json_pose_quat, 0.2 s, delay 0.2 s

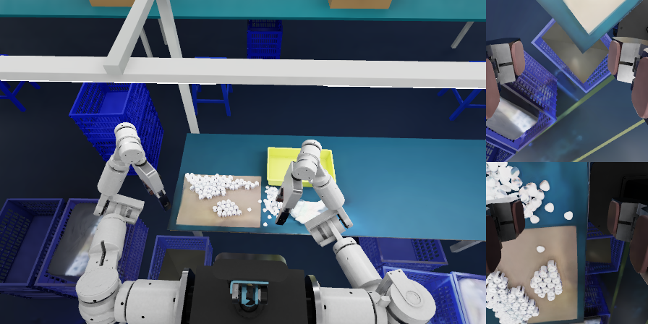R 434 -129 141, -9 15 -98, -99 8 10, 101. L 448 420 188, -7 0 -100, -70 -71 5, 102. Camera -89 2 1332, 55 3 -83, 4 -100 -1
{"right": {"position": [0.434, -0.129, 0.141], "rotation": [0.018, -0.672, 0.736, 0.085], "gripper": 0.101}, "left": {"position": [0.448, 0.420, 0.188], "rotation": [0.014, 0.924, -0.382, -0.032], "gripper": 0.102}}

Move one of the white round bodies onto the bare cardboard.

{"right": {"position": [0.433, -0.108, 0.142], "rotation": [0.039, -0.529, 0.797, 0.289]}, "left": {"position": [0.463, 0.348, 0.153], "rotation": [0.007, 0.869, -0.493, -0.025]}}
